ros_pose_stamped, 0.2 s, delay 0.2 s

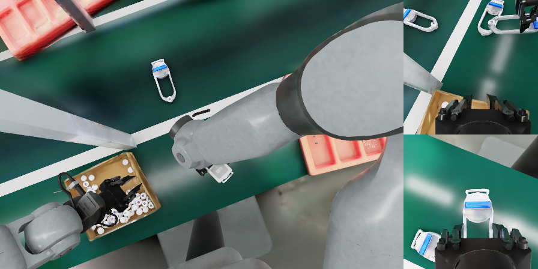R 270 -126 63, -15 -8 -99, -42 91 -1, 55. L 298 105 105, 16 -39 -90, -93 -37 0, 29. Camera 280 -111 871, 10 -2 -99, -35 -94 -2
right_pose: {position: {x: 0.2699, y: -0.1256, z: 0.0626}, orientation: {x: 0.214, y: -0.973, z: 0.023, w: 0.082}}
right_gripper: {position: 0.0548}
left_pose: {position: {x: 0.2975, y: 0.1053, z: 0.1046}, orientation: {x: 0.807, y: -0.549, z: 0.182, w: 0.121}}
left_gripper: {position: 0.0288}

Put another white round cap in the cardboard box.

right_pose: {position: {x: 0.2127, y: -0.1076, z: 0.0521}, orientation: {x: 0.445, y: -0.891, z: 0.038, w: 0.079}}
right_gripper: {position: 0.0134}
left_pose: {position: {x: 0.2587, y: 0.0213, z: 0.0820}, orientation: {x: 0.720, y: -0.631, z: 0.216, w: 0.190}}
left_gripper: {position: 0.0293}
